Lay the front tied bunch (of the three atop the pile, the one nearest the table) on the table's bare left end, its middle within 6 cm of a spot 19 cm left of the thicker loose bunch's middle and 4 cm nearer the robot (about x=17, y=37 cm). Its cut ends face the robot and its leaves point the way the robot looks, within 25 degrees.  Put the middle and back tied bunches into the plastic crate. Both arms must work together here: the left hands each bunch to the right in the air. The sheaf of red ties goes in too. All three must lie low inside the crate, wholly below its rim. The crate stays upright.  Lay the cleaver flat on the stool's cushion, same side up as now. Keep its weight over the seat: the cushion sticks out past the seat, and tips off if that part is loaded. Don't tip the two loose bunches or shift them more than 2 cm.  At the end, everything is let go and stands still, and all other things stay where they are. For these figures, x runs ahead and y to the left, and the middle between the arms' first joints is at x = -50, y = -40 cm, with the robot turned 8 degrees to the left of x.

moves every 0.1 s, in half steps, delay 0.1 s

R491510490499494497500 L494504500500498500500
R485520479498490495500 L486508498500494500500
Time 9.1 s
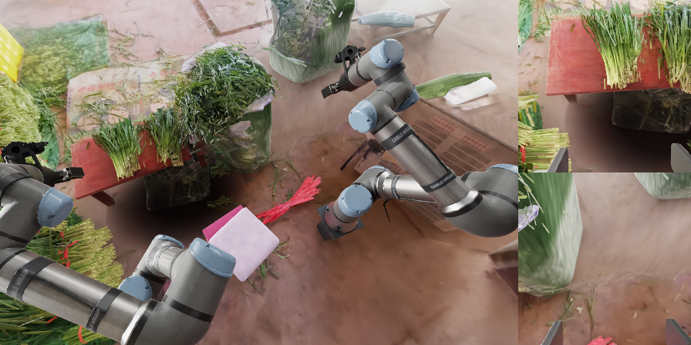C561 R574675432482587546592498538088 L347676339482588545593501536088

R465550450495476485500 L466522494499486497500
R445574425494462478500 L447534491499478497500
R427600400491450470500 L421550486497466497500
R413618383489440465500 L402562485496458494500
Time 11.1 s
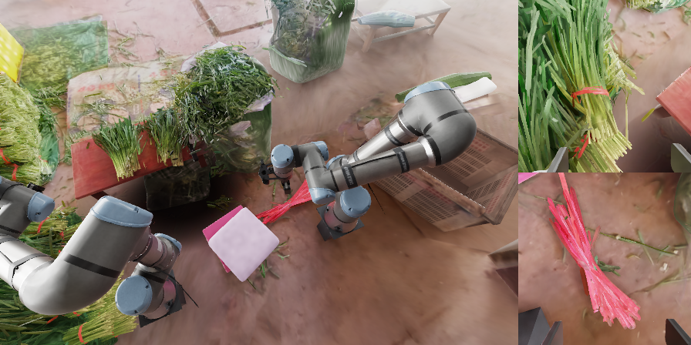C561 R531758372517597517478487597082 L285723330465593509522499598088

R519712501488442467491 L435576494497464497500
R524704510489446469492 L450558496497472497500
R525668513491456475495 L468538498498482499500
R523634512493466482495 L481522499498490499500
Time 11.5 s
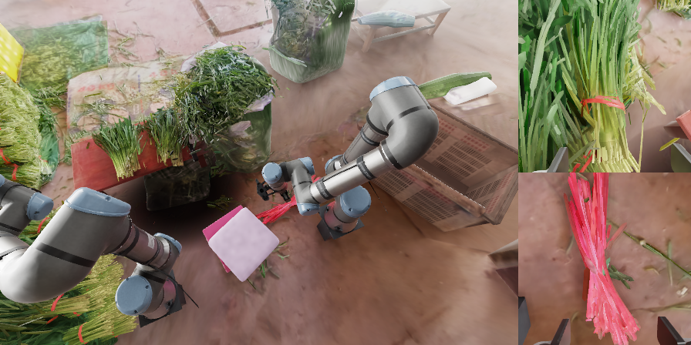C561 R532784372526595518455496589074 L278732329466594503507500600088

R516588509497478488500 L489512500
R510552507497486492500 L494506500
R505528504500494496500 L496502500
R503514503
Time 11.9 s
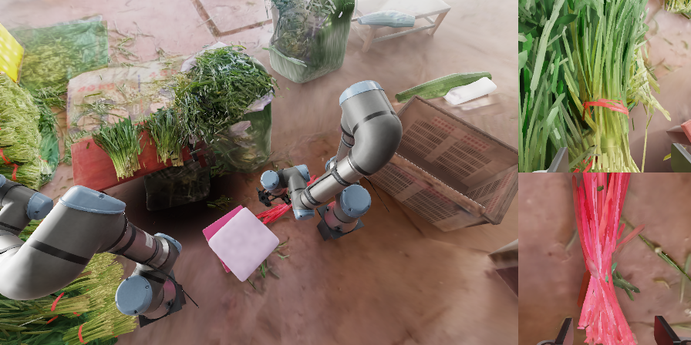C561 R534793373529594518447500585072 L277733329466594502505500600088

R501506503
hold
hold
hold
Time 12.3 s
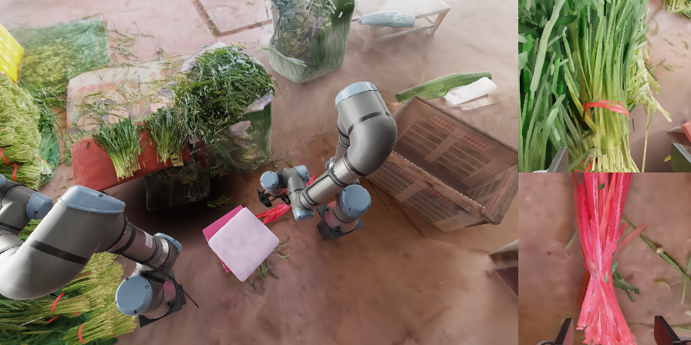C561 R535795373529594519446500584072 L277733329466594502505500600088

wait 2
R504514502 L494518500
R508528506 L487534499
R524570515 L468578499
R536606524 L452618499
R548638531 L444644500
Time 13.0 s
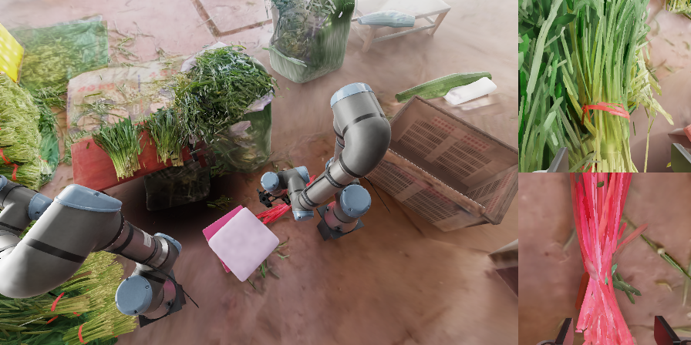C561 R535798374529594519446500584072 L275737329466594502505500600088

R554656536500498500500 L439658500
R554658536 L446644499
R555654534 L454628500
R547632528 L465602500
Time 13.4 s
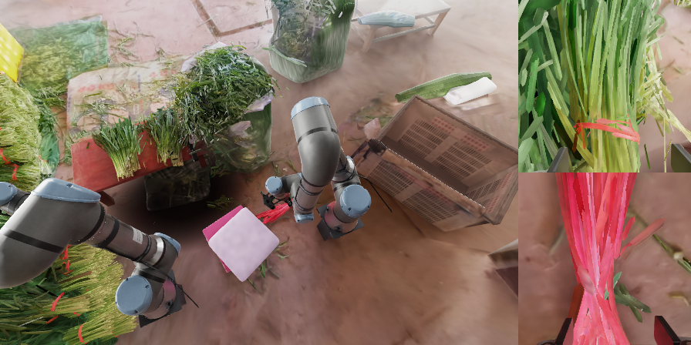C561 R541816378529594519446500584072 L267754330466594502505500600088

R540610523 L474582500
R532586518 L483556499
R523570512 L490536498
R516546509 L494520498
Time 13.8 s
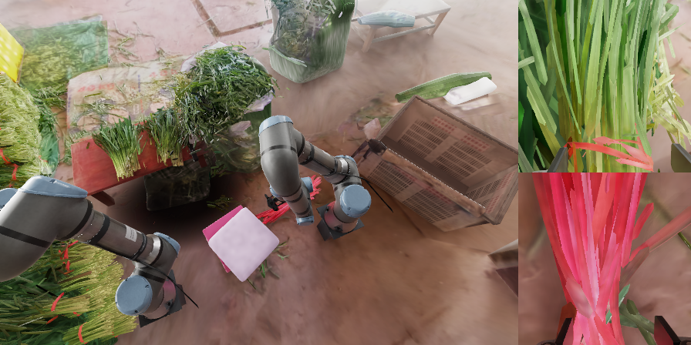C561 R546830381529594519446500584072 L264764330466594502505500600088

R509530504 L498512499
R506516502500500500460 L500506500500498500460
R502508501500500500460 L502502501500498500460
R500504500500500500460 L502498501500498500460
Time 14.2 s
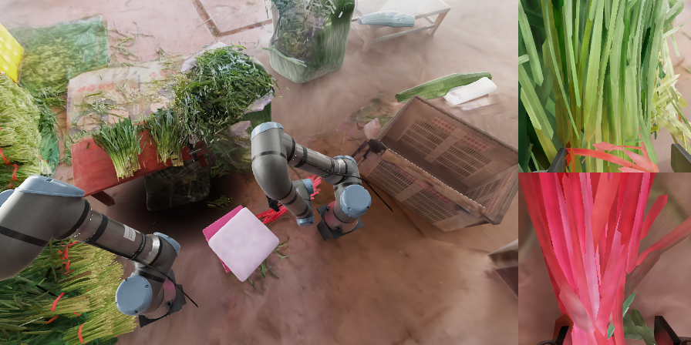C561 R547835382529594519446500584072 L263767330466594502505500600088

hold
R500502500499500502460 L502496501500500500460
R500500500499500502460 L502496501500500500460
R500500500500500500463 L500498500500500500460
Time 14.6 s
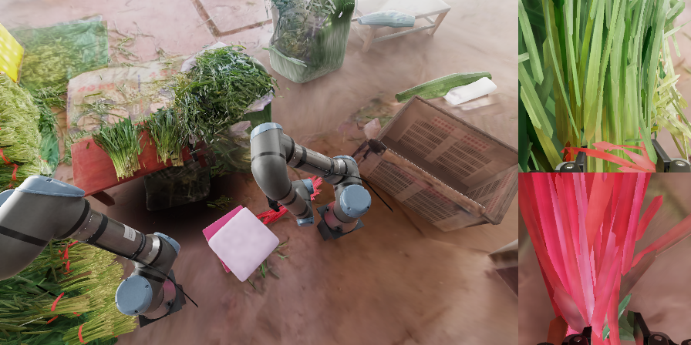C561 R547835382529594519446500584038 L263767330466594501504500600054

R500500500498500499463 L500498500500500500460
R500500500498500499463 L500498500500500500460
L500498500500500500460
hold
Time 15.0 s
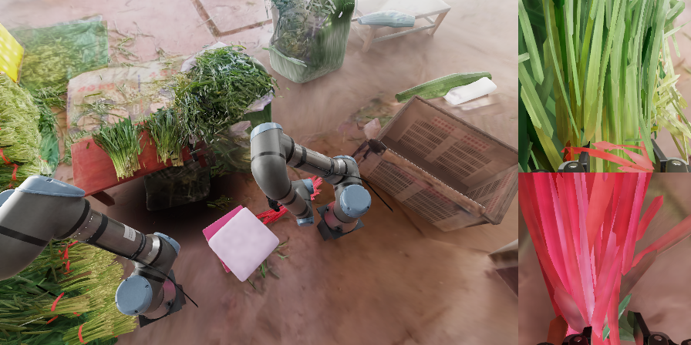C561 R547835382529594519446500584038 L263767330466594501504500600051

hold
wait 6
R507486499500510500490 L500480500
R513474499500520500490 L500462500
R535430500500542500490 L500410500
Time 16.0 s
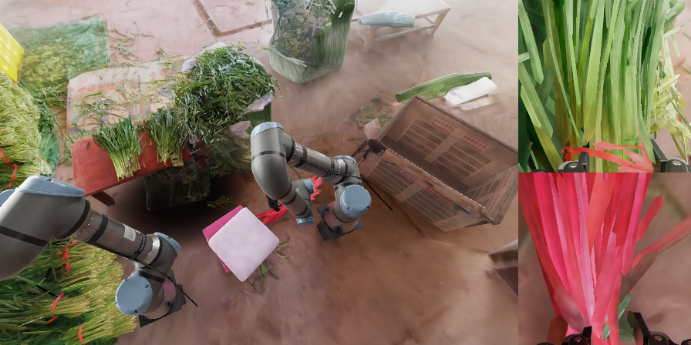C561 R547835382529594518446500584038 L264766330466594501504500600052

R554390501500562500490 L497362501
R562344507500558500490 L503318514501508503490
R570312510500550500490 L508290527501514503490
R565290515500526500490 L526294567503534503490
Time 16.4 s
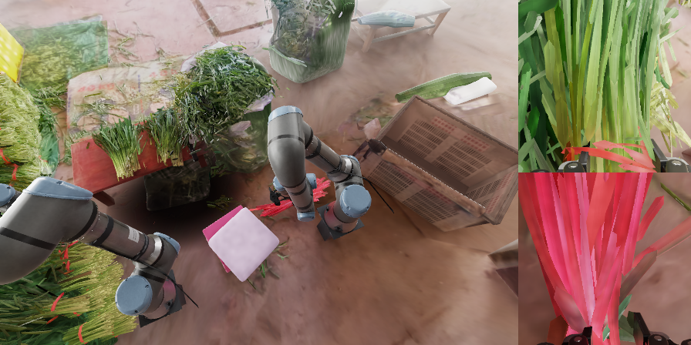C561 R552823382532594512464500593038 L264753330466594501505500600051

R564278518500506500490 L543308603504552506490
R561272521500492500490 L560352647507574509490
R559270525500484500490 L570394679507590509490
R563270531500488500490 L566446704509604510490
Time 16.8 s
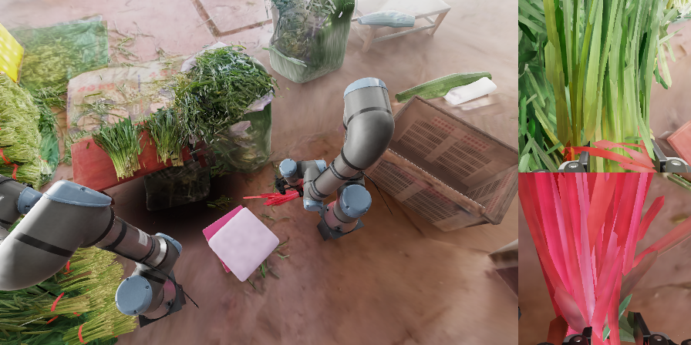C561 R559797385533594510470500596038 L268732341466594509524499597051

R567270537502496501490 L557484719508612512490
R576276552503516503490 L539528722510614513490
R586280564503536503490 L521562722510614513490
R595302579504564506490 L508592701509602510490
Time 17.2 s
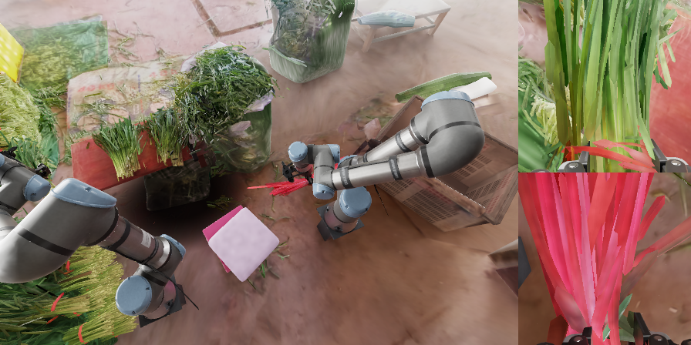C561 R567767390532594510471499596038 L275730369472592529568498573051

R599320590505586509490 L500616680509592510490
R599352594505602509490 L496634637505570509490
R597378595504612510490 L497648601506552507490
R598400591504618510490 L497656564505532504490
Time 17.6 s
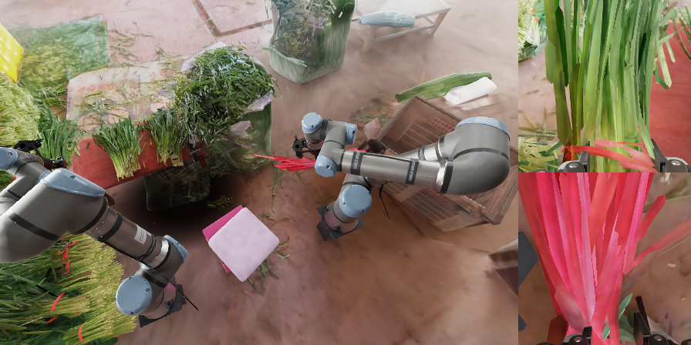C561 R578746401531595501506497600038 L276745389481590540589499545051

R601416590505620509490 L498660536503518503490
R613426587505620509490 L499640519501510503490
R625430583505622509490 L501620509
R642432580503622508490 L500594504
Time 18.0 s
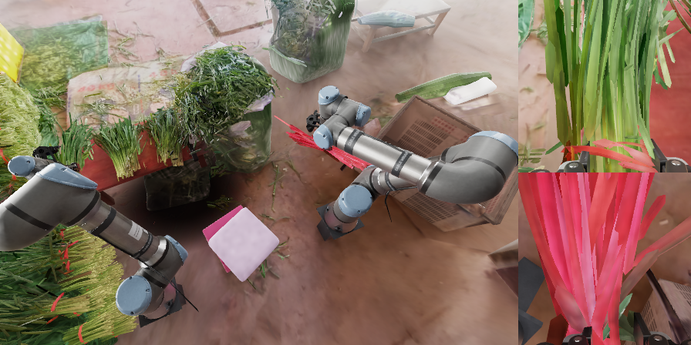C561 R588737411526596490548496588038 L275761393483589542592500538051

R657434575503622508490 L498576504
R677434570503622508490 L499552502
R693436566502620505490 L499532502
R707438559502618505490 L499516502
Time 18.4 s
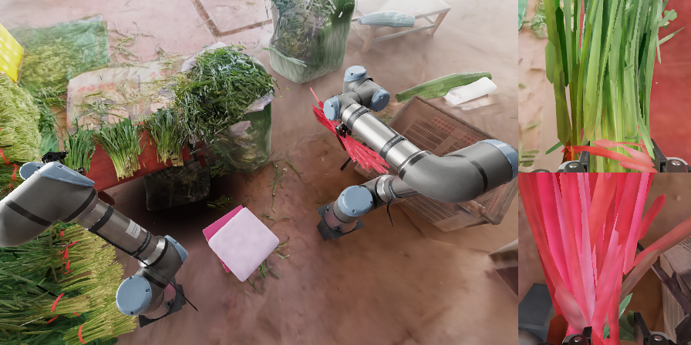C561 R606729420515597481585497553038 L275771393483589542593500537051

R719440553502616505490 L499508502
R725444547502612505490
R730446541500608504490
R732454533500608504490
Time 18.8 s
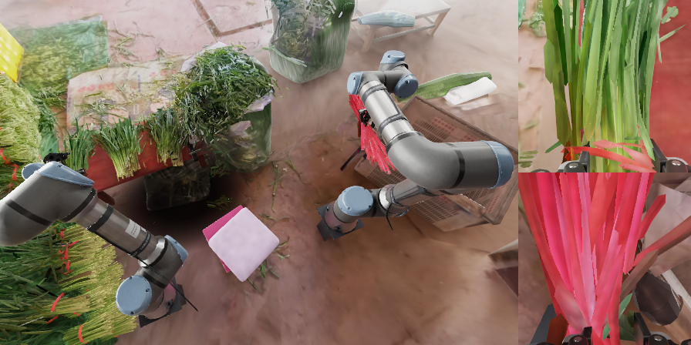C561 R631722428502597478600499507038 L275773394483589542593500537051

R734460527500608504490
R729470518500612506490
R724478514500614506490
R716488507497614507490
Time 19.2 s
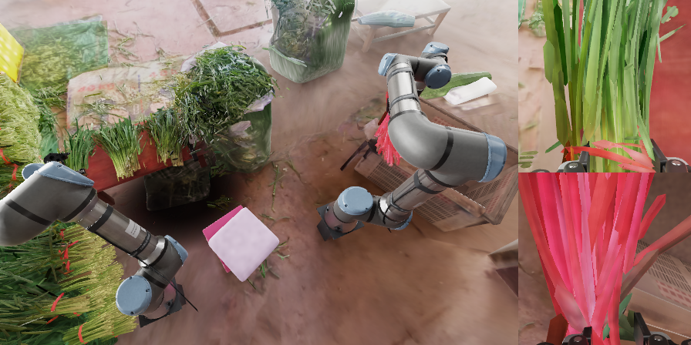C561 R659717432491597479593501462038 L275773394483589542593500537051

R708496501497614507490
R696504494497614507490
R687512488497612507490
R678518484497612507490
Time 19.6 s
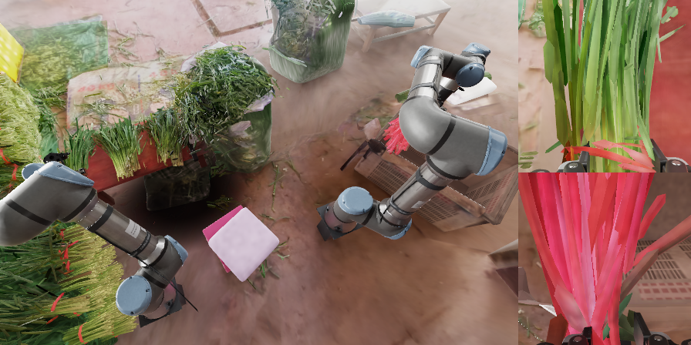C561 R684716433479597486565503424038 L275773394483589542593500537051

R671524481499612508490
R664530476498612510490
R659534474498612510490
R654540469498612510490
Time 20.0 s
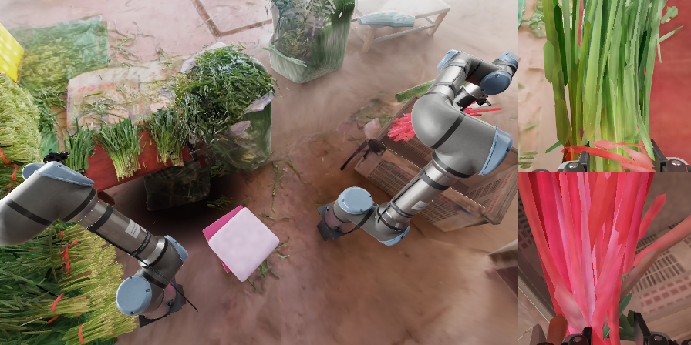C561 R708720431471596498517503402038 L275773394483589542593500537051

R648544467498612510490
R643546465498610510490
R637548464498606510490
R611540469497588507490
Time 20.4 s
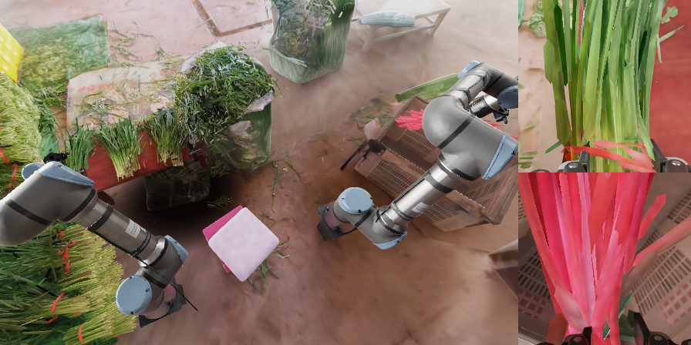C561 R723724428470595510477502403038 L275773394483589542593500537051

R589534475497572507490
R558522481498548504490
R535512489498530504490
R518506494499516502490
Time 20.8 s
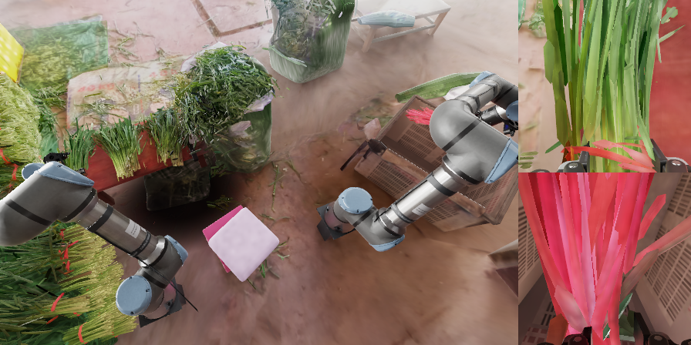C561 R736729424472594518446500416038 L275773394483589542593500537051

R508502497500508500490
hold
hold
hold
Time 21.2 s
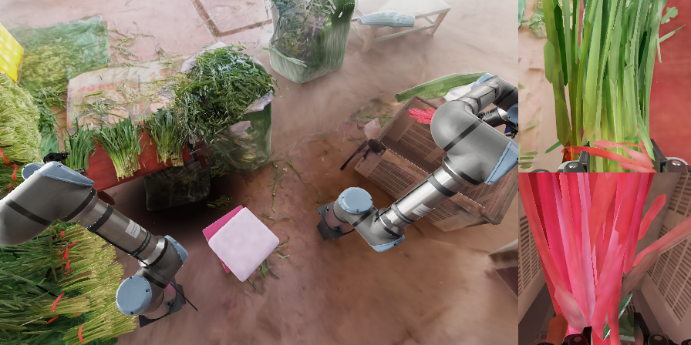C561 R737730424472594519443500418038 L275773394483589542593500537051

hold
R497496501
R499496502
hold
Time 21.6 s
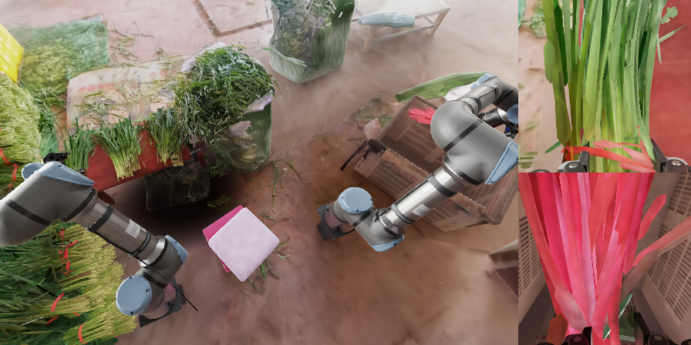C561 R737730424472594519443500418038 L275773394483589542593500537051

hold
hold
R500516500 L500500500500500500537
R500534500 L500500500500500500537
R502582501 L500500500500500500537
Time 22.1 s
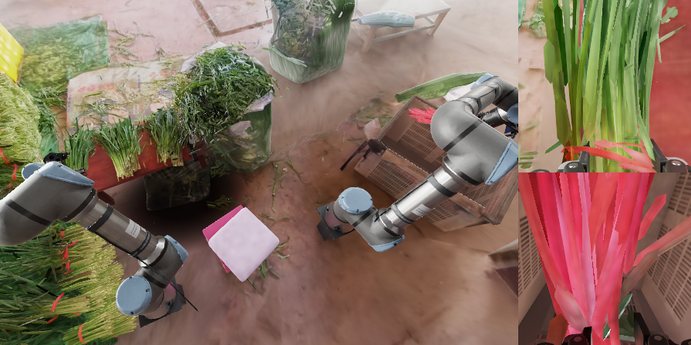C561 R737730424472594519443500418038 L275773394483589542593500537051

R502628501 L500500500500500500537
R502672501 L500500500500500500537
R502702501 L500500500501500498522
R502720501499498502490 L503486493501496498507
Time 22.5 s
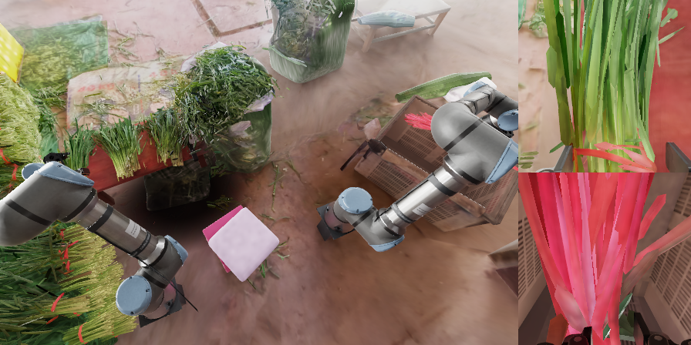C561 R737742424472594519443500418038 L275773394483589542593500537084

R503728499 L506470485499492497500
R503732499 L516428461498482495500
R501734498 L523392440496472494500
R501736498 L533360412495462491500
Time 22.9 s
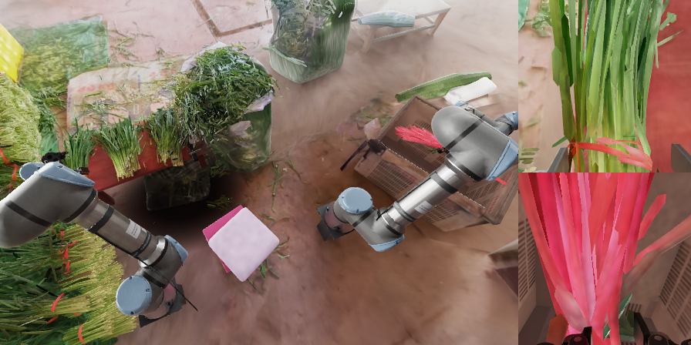C561 R738768424472594519443500418038 L276769392482589541592499540087

R502736496 L540342391494456489500
R502732496 L548342366494452489500
R500728496 L553346349494450489500
R500688496 L557358333494448489500
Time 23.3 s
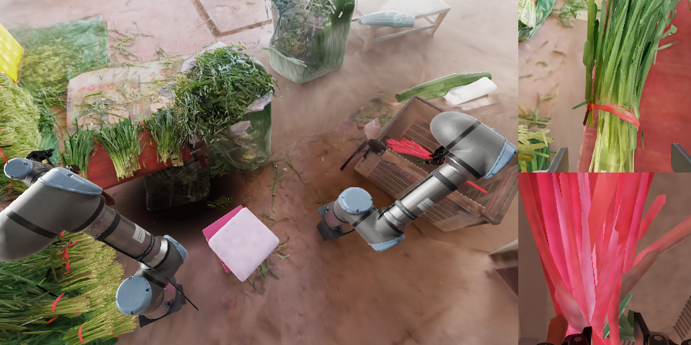C561 R738796425472594519444500417038 L280751380479591536583497555087

R498650495 L562368322492448488500
R498626495 L565378315492448488500
R499612497 L565384310492448488500
R499602497 L569394306492448488500
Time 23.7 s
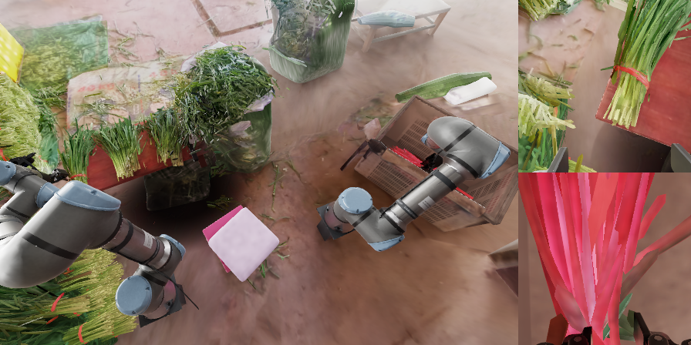C561 R738816424472594519444500417038 L287734359477593529569495572087

R499594497 L571402302493448486500
R499582497 L575416297495448487500
R499572497 L579426292495448487500
R499552497 L582442289494448489500
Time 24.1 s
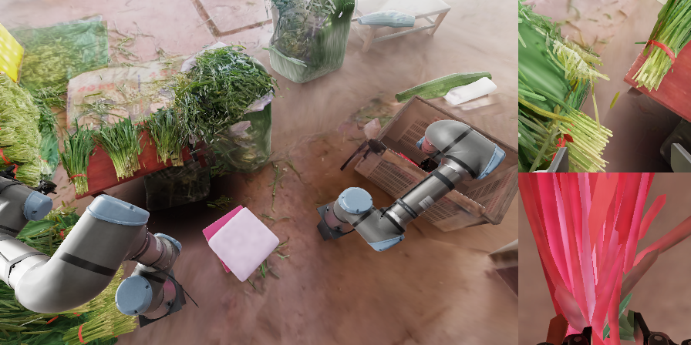C561 R738827424472594519444500417038 L295721335476595521552494585087

R499536497 L585452288492448488500
R499522497500500500540 L588466287492448488500
R501512498500500500540 L588478287493446486500
R501506498500500500540 L590490286493448486500
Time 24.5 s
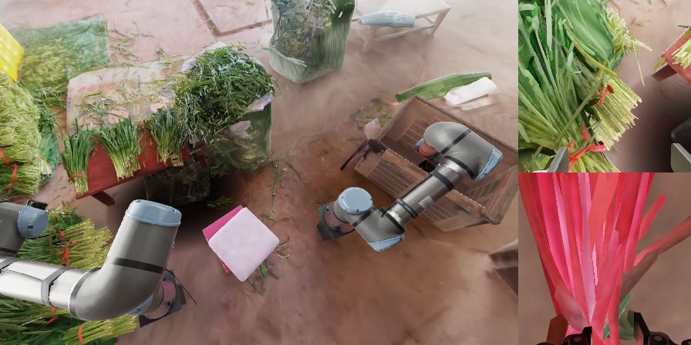C561 R738832424472594519444500417038 L304714310477596513532495595087

R501502498500500500540 L592498287493448486500
R501500498500500500540 L594508288493448486500
R501498498500500500528 L594512288494448489500
R501496498500500500513 L593516296494450489500
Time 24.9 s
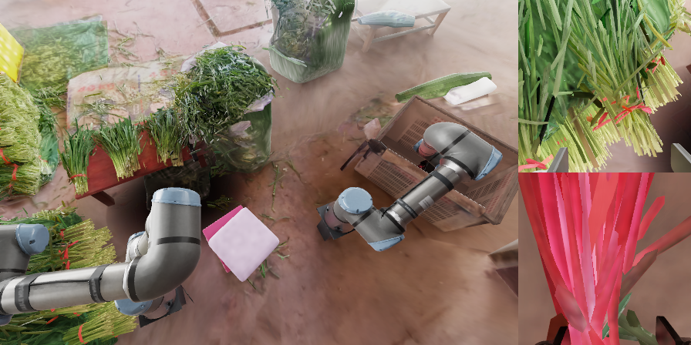C561 R738833424472594519444500417078 L316713280481598505507497600087

R500496500500500500510 L590518301494452489500
R500496500500500500505 L575516338496462490500
L562514370497468492500
L542510416498480495500
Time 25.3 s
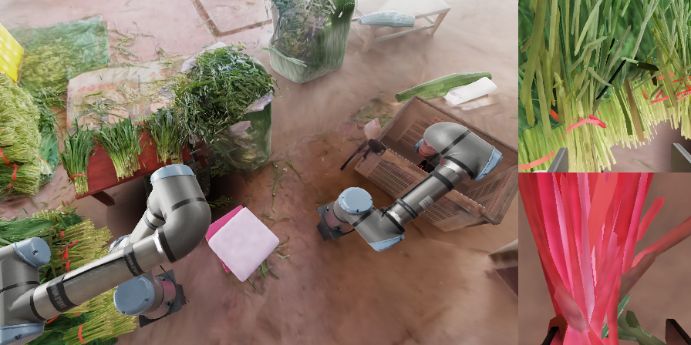C561 R738833424472594519444500417088 L325715260484599499490499600087

L525506450500488496500
L514504473499494497500
L507502488
L504502495
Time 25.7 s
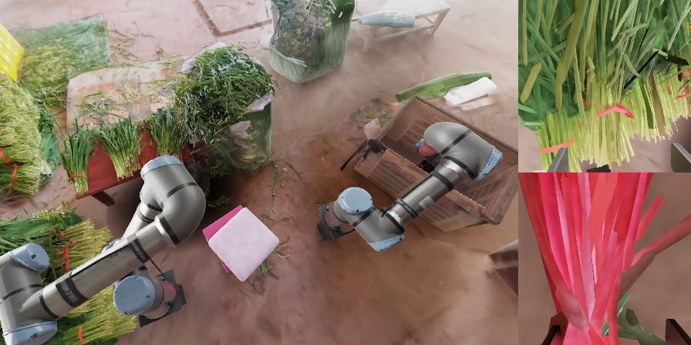C561 R738832424472594519444500417088 L329716252486599498484500599087

hold
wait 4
L496518498
L494534498500504500500
L486580496500508500500
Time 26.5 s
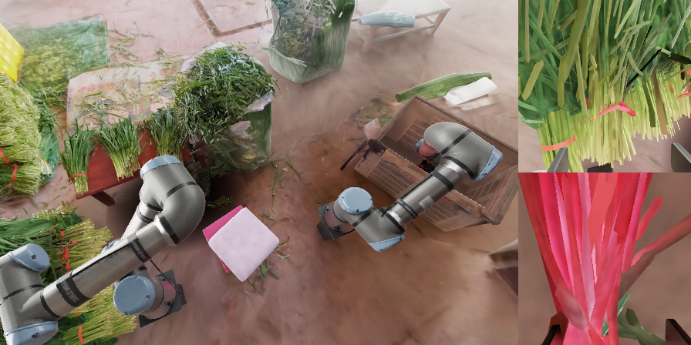C561 R738832424472594519444500417088 L329717251486599497483500599087

L479620493500512500500
L476648494500510500500
L474662495500508500500
L477648497
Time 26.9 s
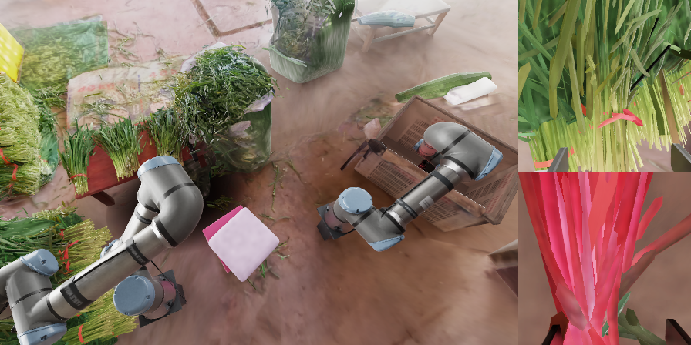C561 R738832424472594519444500417088 L327731250486599498487500599087

L481628499
L487602501
L489582500
L494556500
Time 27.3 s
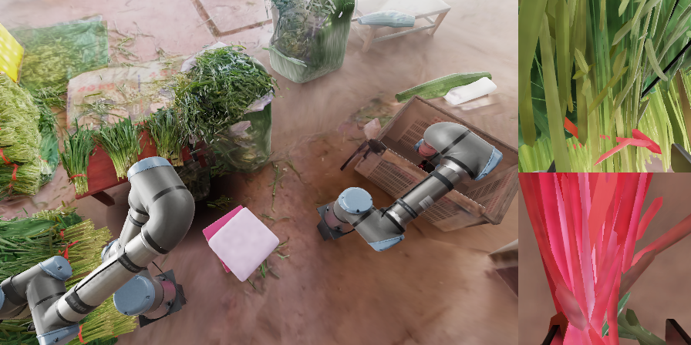C561 R738832424472594519444500417088 L325745250486599498488500599087

L496534500
L498520499500500500460
L498510499500500500460
L498504499500500500460
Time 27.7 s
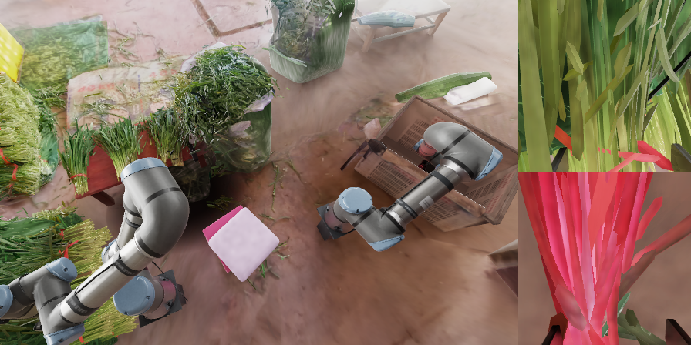C561 R738832424472594519444500417088 L324750250486599498488500599087

hold
L498500499500500500460
L500500500500500500460
L499500502502500501460
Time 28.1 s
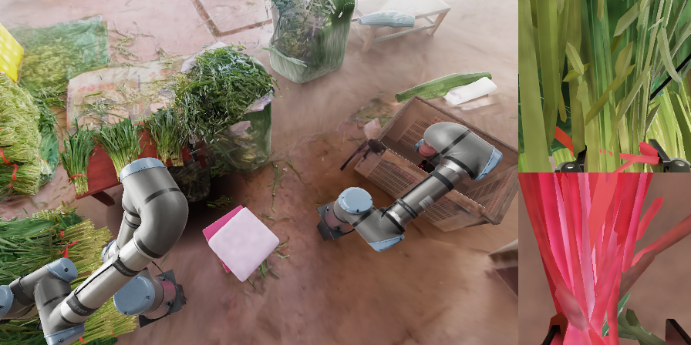C561 R738832424472594519444500417088 L324751250486599498489501599052

L499500502502500501460
L499500502502500501460
L499500502502500501460
L499500502500500500460
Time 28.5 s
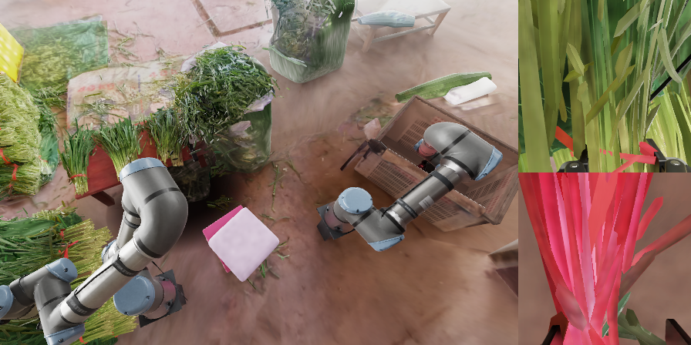C561 R738832424472594519444500417088 L324751250486599498488500599050

hold
hold
hold
hold
hold
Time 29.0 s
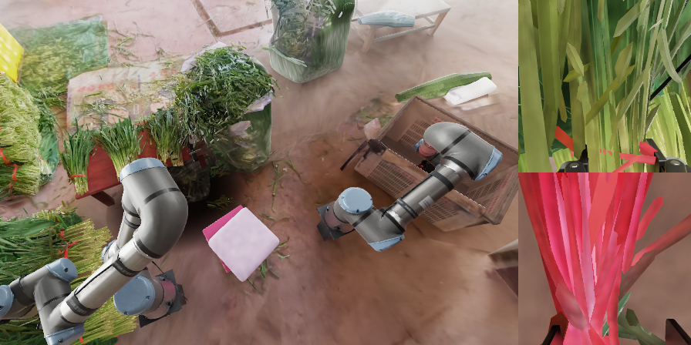C561 R738832424472594519444500417088 L324751250486599498488501599050

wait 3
R500480500 L500482500501500503490
R500458500 L499464502
R500402500 L499416502501500509490
R500350500 L498368499498500514490
R500306500 L498326499499500519490
R498276499 L497296501498500521490
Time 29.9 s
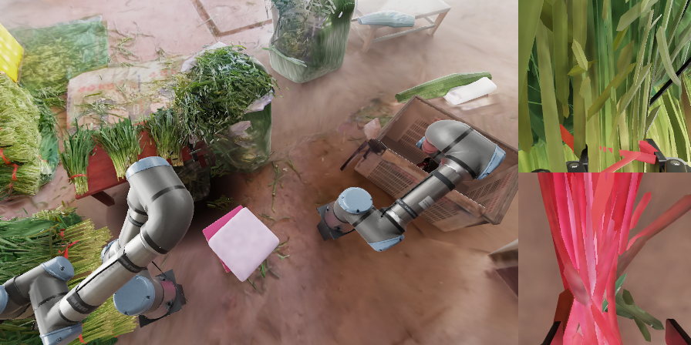C561 R738822424472594519444500417088 L324743250484599498488500599050

R498258499 L500278504497500523490
R498250499 L501270509497500523490
R496246498 L506274537499496519490
R496242498 L512280564498492514490
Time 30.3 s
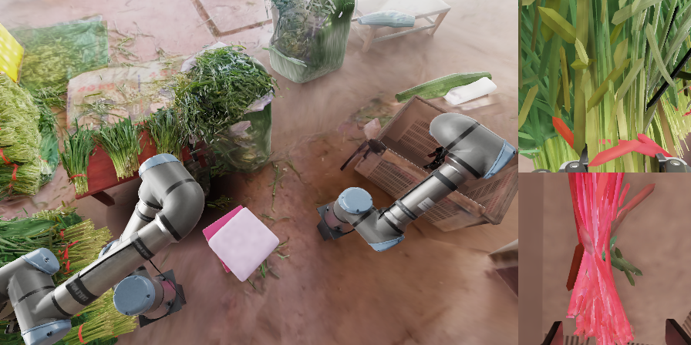C561 R738795424471594519444499417088 L324718250475597497488500599050

R483244499 L523310610500486506490
R470244500503498499500 L531338648501482498490
R436256501504496500500 L538376679504478491490
R405266503508496501500 L542408700505474483490
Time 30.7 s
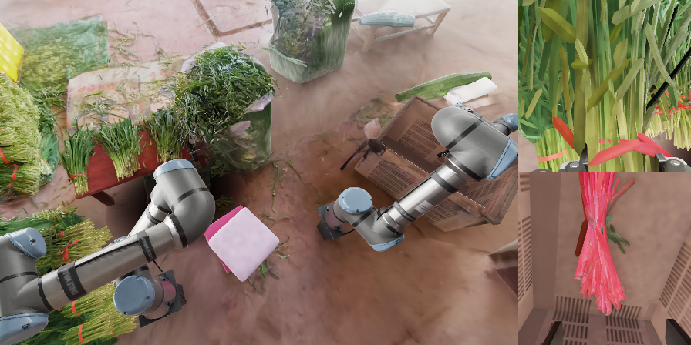C561 R737764424471594519444500417088 L325695261473596496483499599050

R363296505511494500500 L548428711507472479490
R330322506513492501500 L552440717506472476490
R298362506514490502500 L562448717506472474490
R278394506514490502500 L573452718507470473490
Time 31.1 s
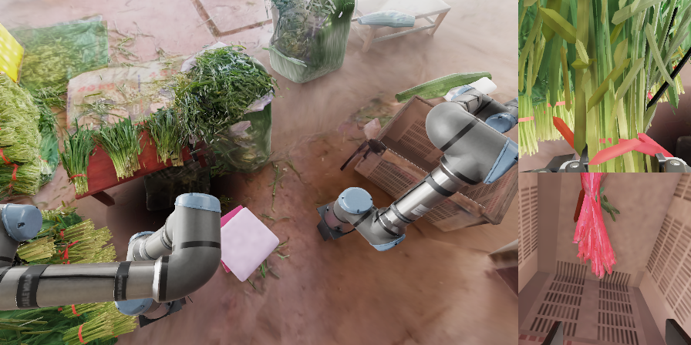C561 R723739425471593522446503416088 L330685286482598497472498596049

R263420506516488503500 L593456711511470470490
R256438508516488503500 L612458703512470466490
R250450507516488503500 L635462689516472463490
R248456506517488501500 L654464676519472460490
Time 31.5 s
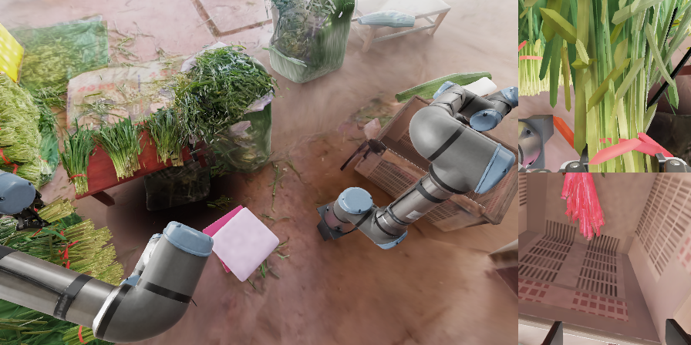C561 R695727426469591526450508414088 L340680312494600500461498592049

R248458505518488503500 L676470654520474458490
R247458502518488503500 L691472635522476457490
R248456500517486505500 L705478615522478457490
R247456497517484507500 L715482597525480456490
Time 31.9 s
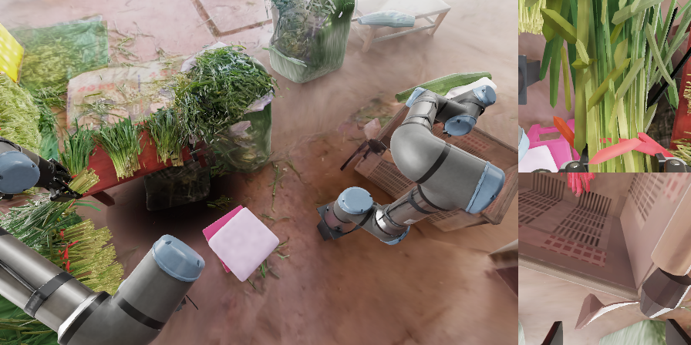C561 R664722428467589531454514412088 L360677332511599508451498587049

R249454494518484510500 L721486583525486456490
R248452489517482511500 L729488570524488458490
R249450483515480515500 L730492562524494458490
R250448479516478518500 L733494555523498460490
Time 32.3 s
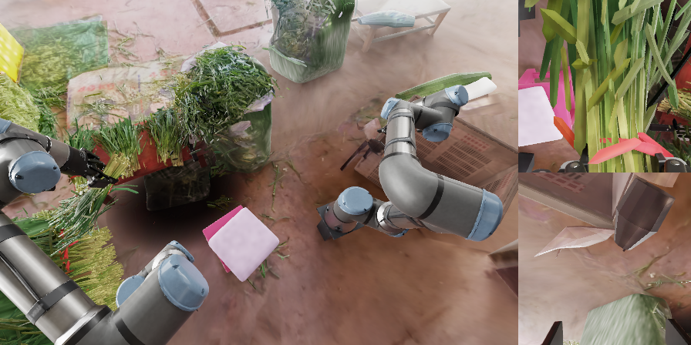C561 R634716427461585535460518410088 L386676343527594519444499583049

R252446471514476523500 L733496549523502460490
R251442467513474525500 L734498542521504461490
R254438455513470531500 L734500536521508461490
R255436447511468535500 L736502532520510463490
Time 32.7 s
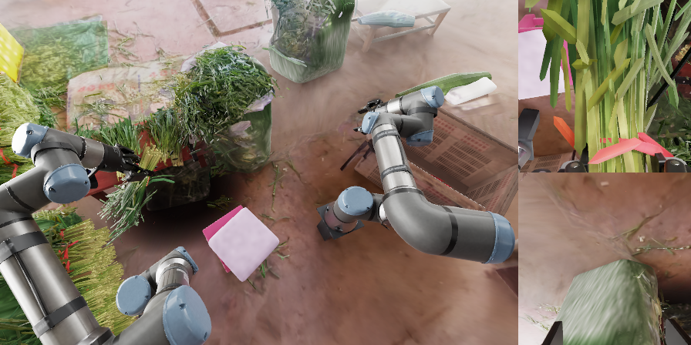C561 R600708425449578536468521408088 L417676350544585529444501583049

R260436431508464538500 L736504528520514463490
R263436418503460538500 L737504524522516464490
R268438402498458540500 L739504520521518465490
R273438389496456542500 L739504516521520465490
